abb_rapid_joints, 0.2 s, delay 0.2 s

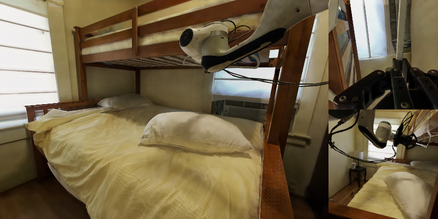R joints 5 15 -10 -87 -78 104 15, 671 -282 494, 11 -97 -21, 5 22 -98, 10. Camera 268 516 399, 70 -69 -20, -70 -72 4
MoveAbsJ [5.3,15.2,-10.5,-87.1,-77.9,104.0,15.4], vmax, fine, tool0;
g_MoveTo 10.2;

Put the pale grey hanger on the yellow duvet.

MoveAbsJ [6.6,10.5,-8.6,-90.7,-79.5,103.2,12.9], vmax, fine, tool0;
g_MoveTo 0.0;
